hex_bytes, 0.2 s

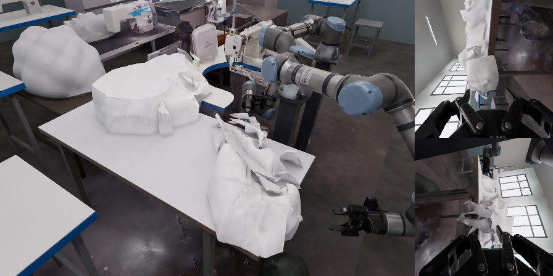R 219 815 1243, -14 11 -98, -10 -99 -10, 46. L 446 833 616, -98 10 17, 10 100 0, 88. Camera 810, 0 61 80, 100 -1 0

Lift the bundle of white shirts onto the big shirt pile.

800800800800800800E9080281F8048127F880C000
